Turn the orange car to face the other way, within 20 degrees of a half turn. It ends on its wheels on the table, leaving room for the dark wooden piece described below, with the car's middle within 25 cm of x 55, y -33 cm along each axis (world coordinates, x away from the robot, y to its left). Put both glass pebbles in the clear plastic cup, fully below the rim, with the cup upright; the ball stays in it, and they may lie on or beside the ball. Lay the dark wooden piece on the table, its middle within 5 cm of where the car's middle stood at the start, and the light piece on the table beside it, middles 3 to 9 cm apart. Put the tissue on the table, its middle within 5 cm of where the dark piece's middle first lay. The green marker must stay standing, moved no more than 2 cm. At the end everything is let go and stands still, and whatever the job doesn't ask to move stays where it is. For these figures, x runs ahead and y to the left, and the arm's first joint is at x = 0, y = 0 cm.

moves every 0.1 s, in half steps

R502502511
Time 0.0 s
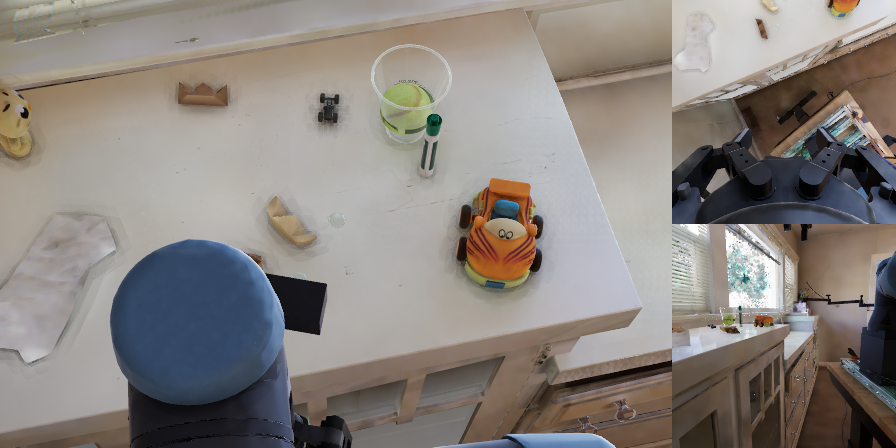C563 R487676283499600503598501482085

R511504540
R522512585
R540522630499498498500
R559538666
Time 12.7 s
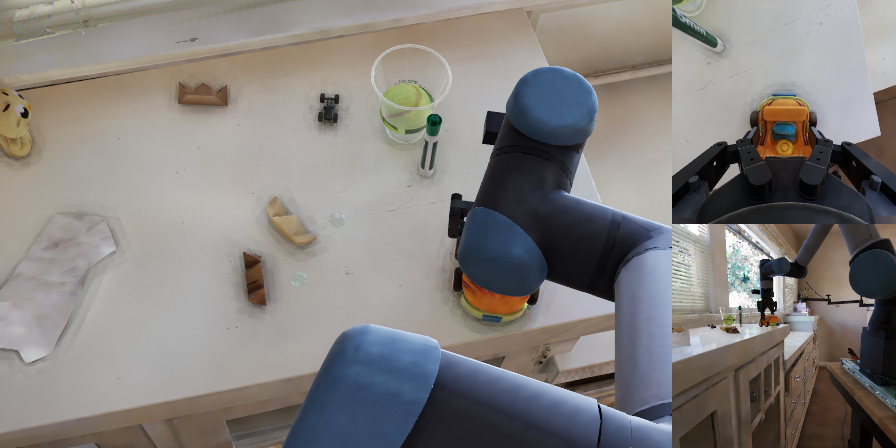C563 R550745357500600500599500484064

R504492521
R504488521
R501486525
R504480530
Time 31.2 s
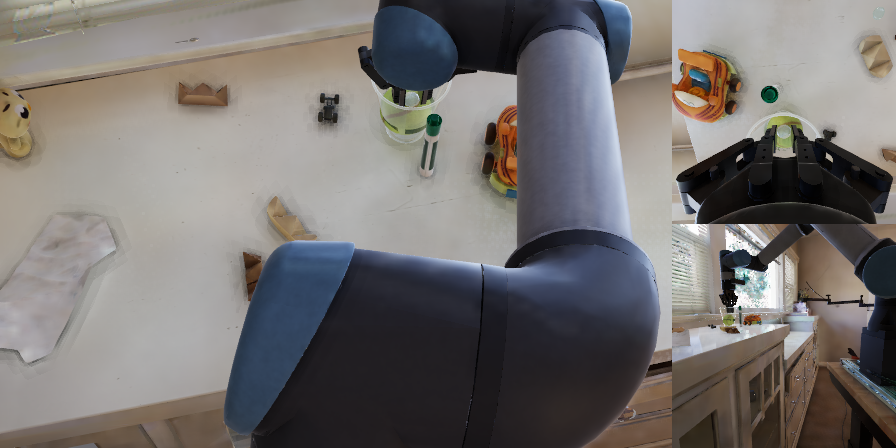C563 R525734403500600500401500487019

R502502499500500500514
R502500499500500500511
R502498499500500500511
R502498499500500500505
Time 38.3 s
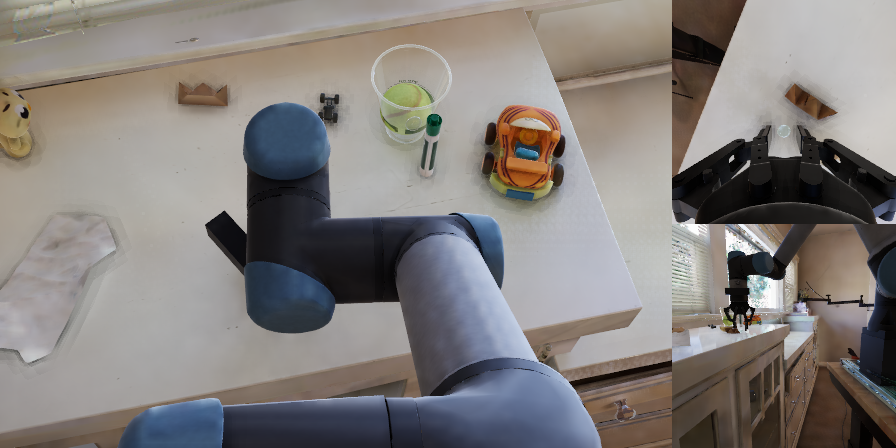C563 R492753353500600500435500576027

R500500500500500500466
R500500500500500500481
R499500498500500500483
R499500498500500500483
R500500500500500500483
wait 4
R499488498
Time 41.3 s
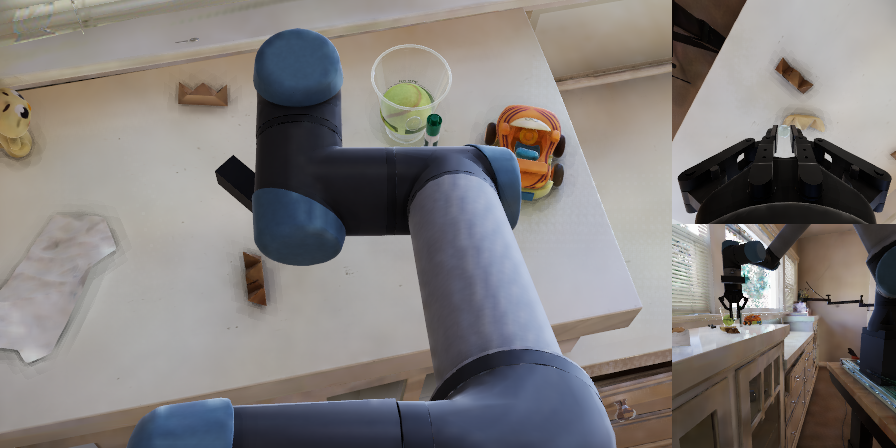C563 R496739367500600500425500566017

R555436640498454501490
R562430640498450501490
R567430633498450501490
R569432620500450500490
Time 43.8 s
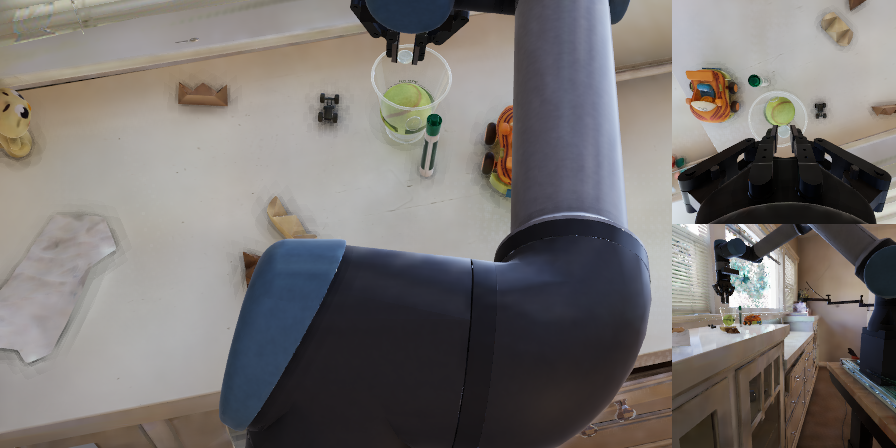C563 R523721409500600500401500515017

R516528507
R510530505
R508532505
R505536501
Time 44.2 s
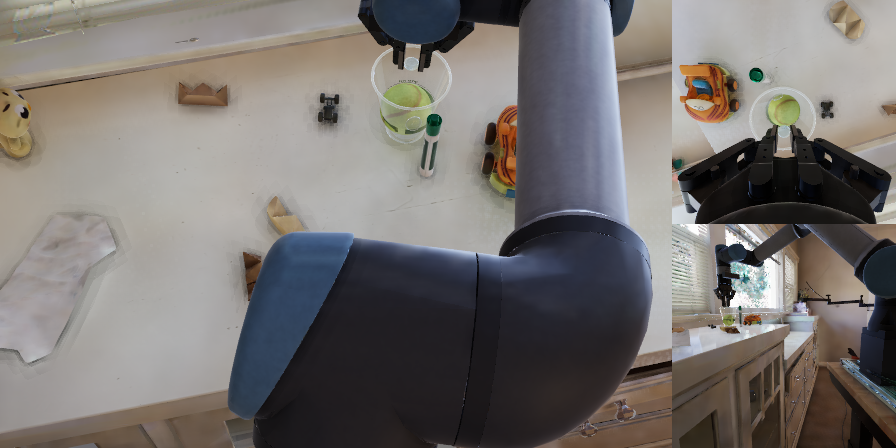C563 R525726411500600500401500515017

R505530501
R503530501
R500532500
R500526500
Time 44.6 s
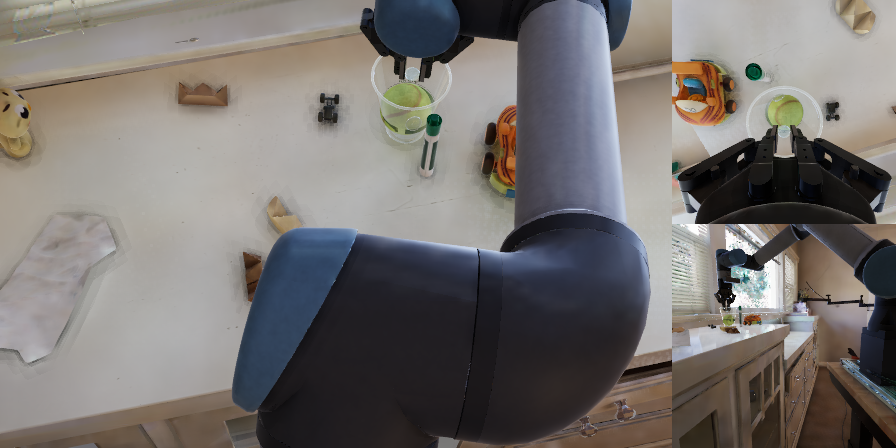C563 R525732411500600500401500515017

R499518498
R500512500
R500508500
R500504500
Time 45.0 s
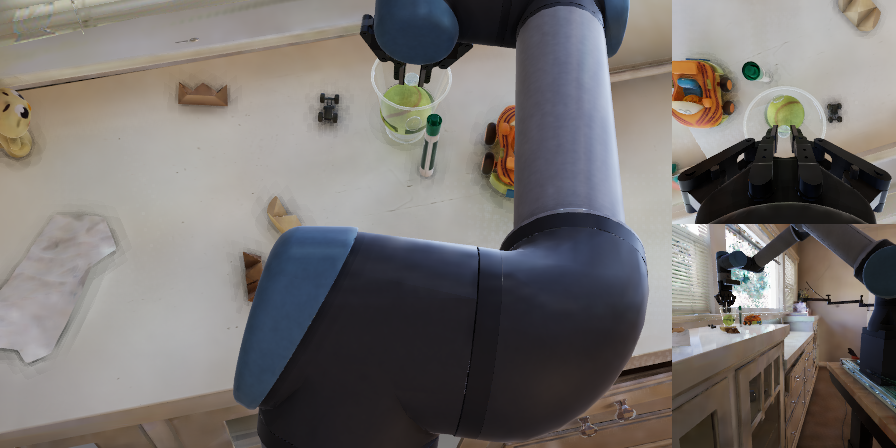C563 R525734411500600500401500515017

R500500500500500500514
R500500500500500500514
R500500500500500500514
R500500500500500500506
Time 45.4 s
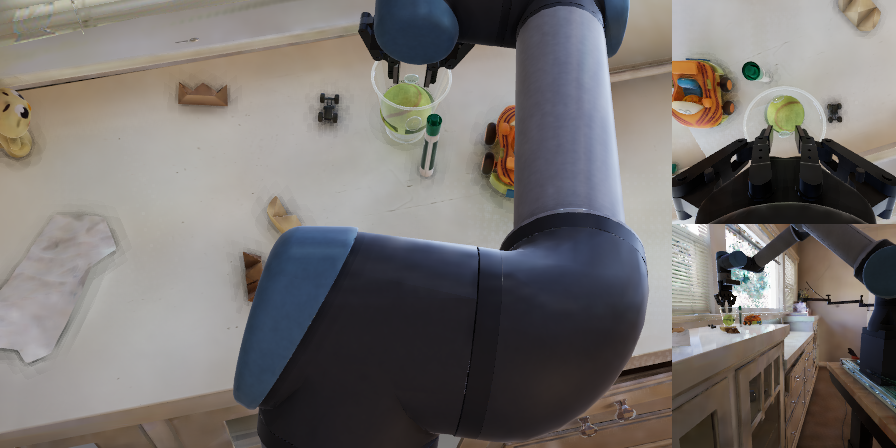C563 R525734411500600500401500515031

R500486500
R500476500
R500470500
R501466497
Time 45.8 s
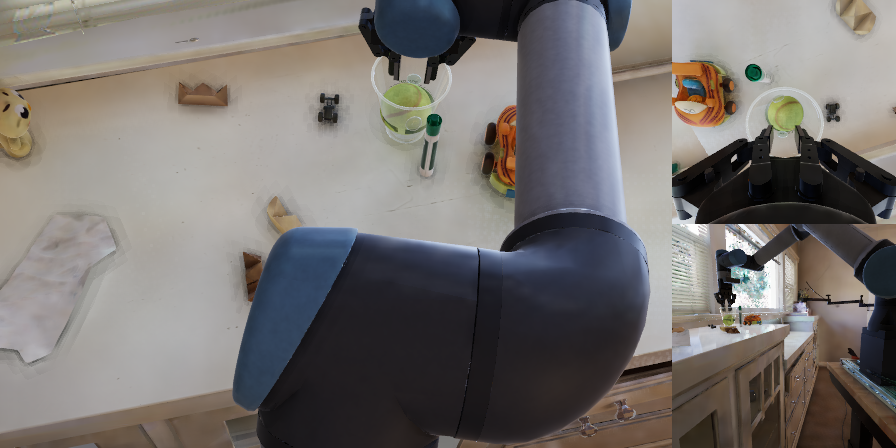C563 R525731410500600499401500515030

R499460494
R499464494
R499466491
R499468487
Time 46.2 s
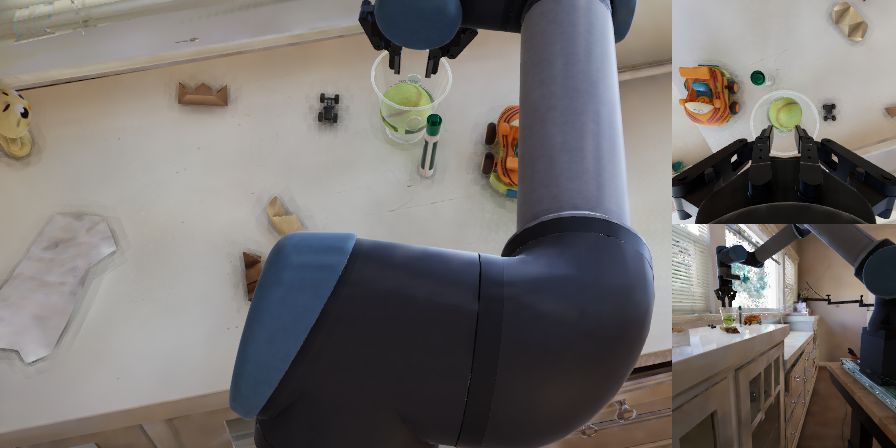C563 R525727409500600499401500515030

R498462482
R498468485
R498470482
R499470479
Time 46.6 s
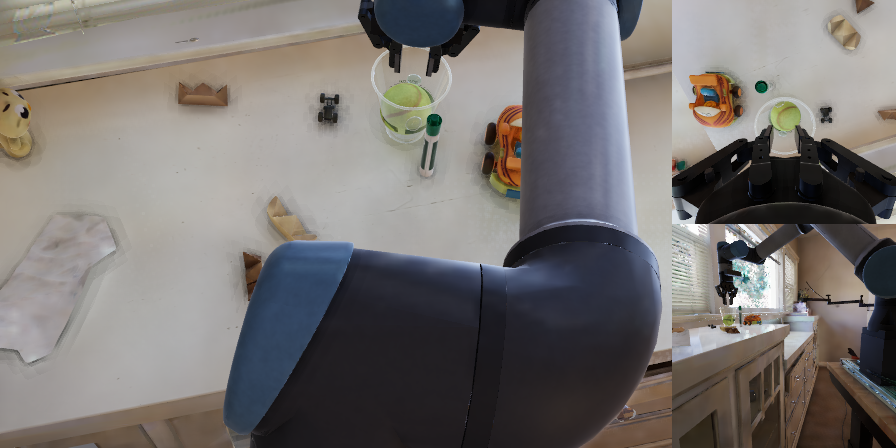C563 R525722406500600499401500515030

R499468475
R498474482
R498478485500500500520
R498476485500500500520
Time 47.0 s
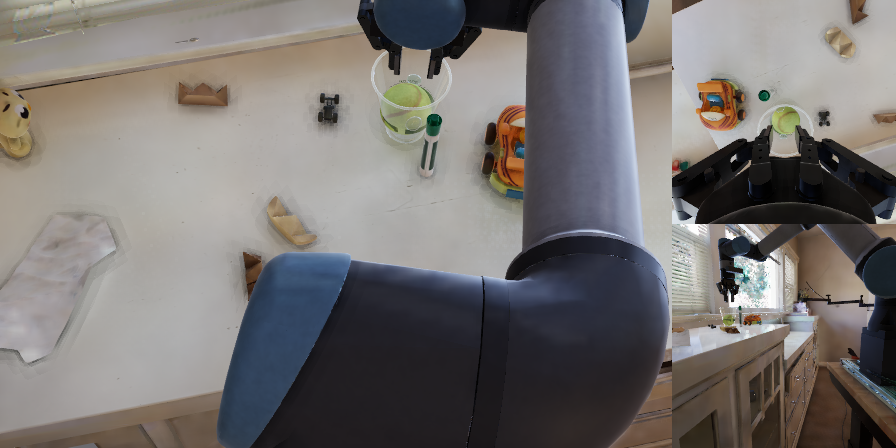C563 R525719403500600499401500515037

R500480488500500500519
R500486493502500499508
R502492499
R499492498
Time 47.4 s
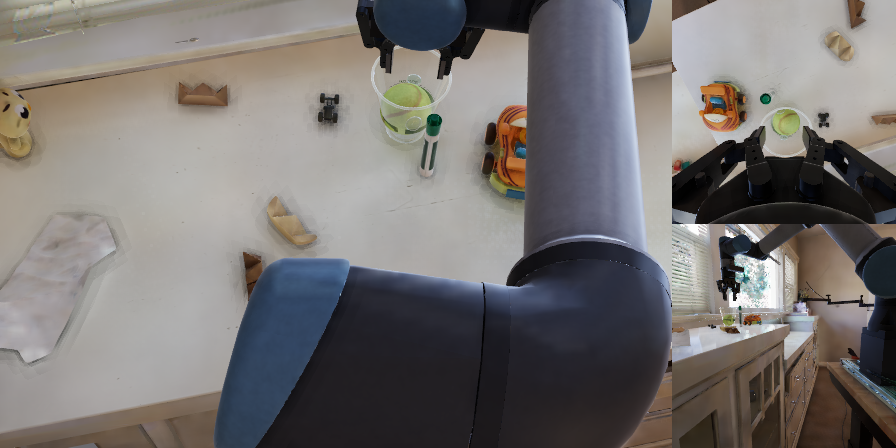C563 R525718402500600499401500515050

R500492500
R499492498
R500494500
R500496500
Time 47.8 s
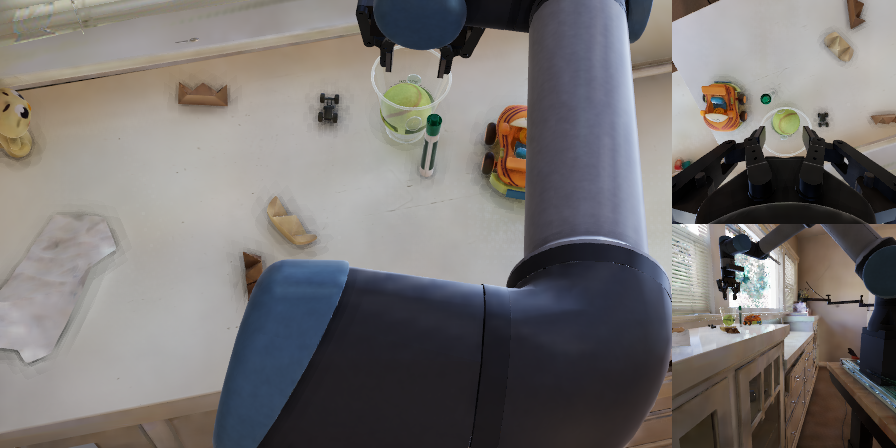C563 R525717402500600500401500515050

hold
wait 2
R490504495
R465516481500496500500
R432534457500490500500
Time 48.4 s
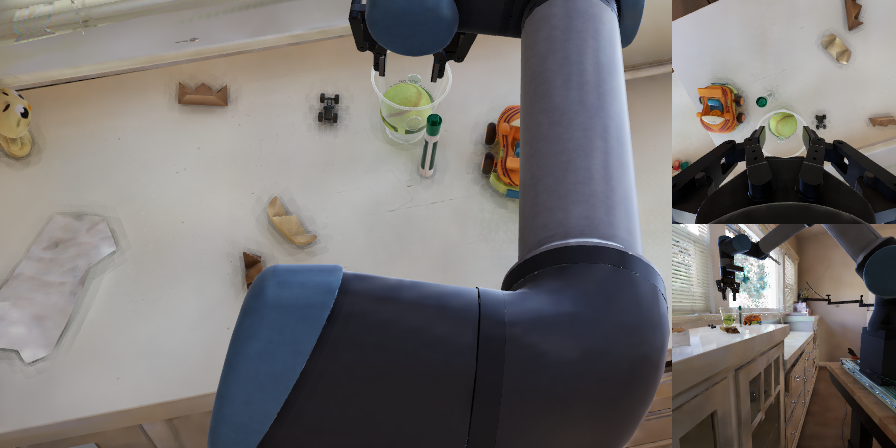C563 R521719400500600500401500514050

R400550432500484500500
R380560407500480500500
R370568387500478500500
R371570370500478500500
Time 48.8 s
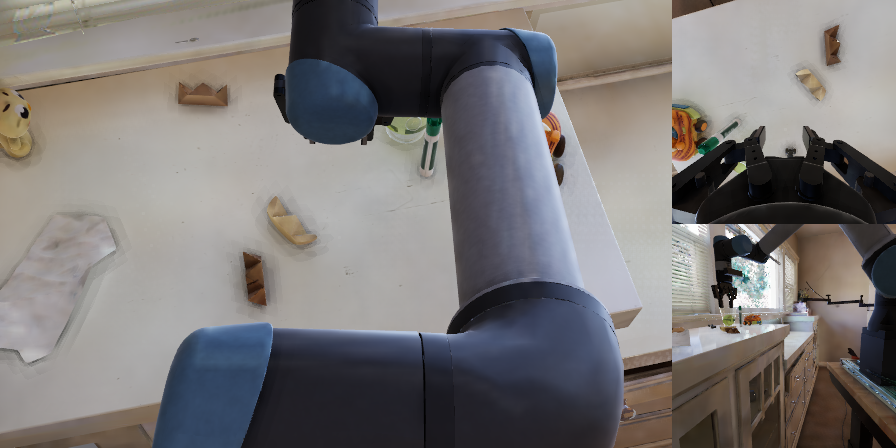C563 R500730383500600500400500502050

R379570360500478500500
R395562358500480500500
R415554369500482500500
R437540393500486500500
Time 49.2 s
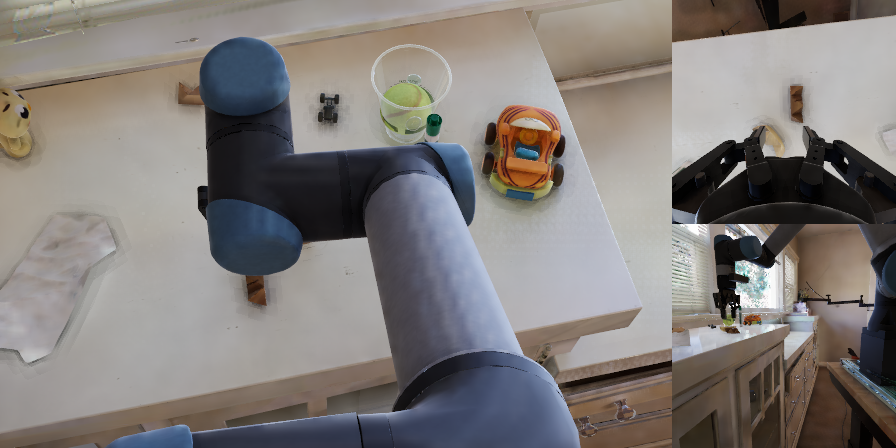C563 R482741358500600500401500490050

R463526431500490500500
R484512470
R496504493
hold
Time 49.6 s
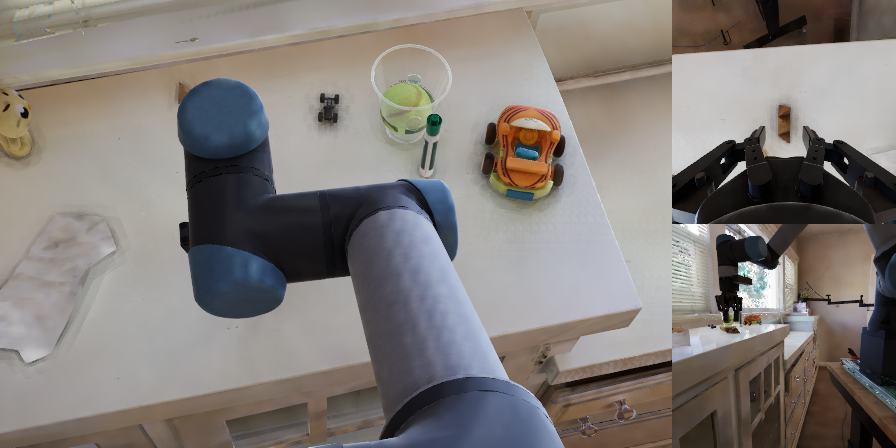C563 R479743352500600500401500486050

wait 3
R500512500
R500524500
R500534500
R501536497
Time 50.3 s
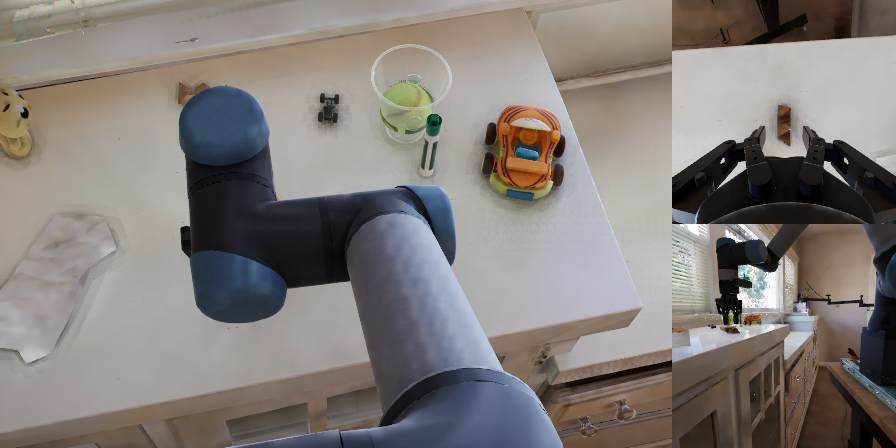C563 R478746352500600500401500486050

R501536497
R501530497
R501524497
R501516497
